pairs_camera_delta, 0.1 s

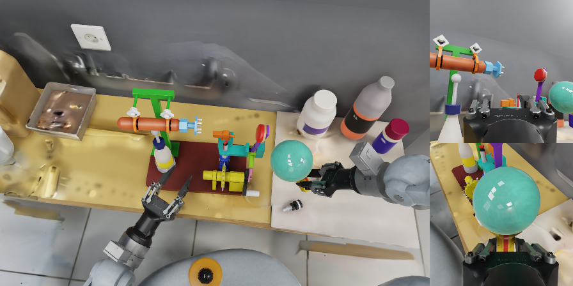R 236 99 909, -51 10 85, 58 -69 43, 32. L -85 77 852, 54 -82 18, 83 48 -30, 50. Camera 991, 0 -46 -89

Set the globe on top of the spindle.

R: position x=-26 y=+10 z=-25 rotation rx=+2.7 ry=-5.7 rz=+0.8 grip=-32 | L: position x=+28 y=+17 z=-2 rotation rx=-2.0 ry=+2.7 rz=+4.8 grip=-1
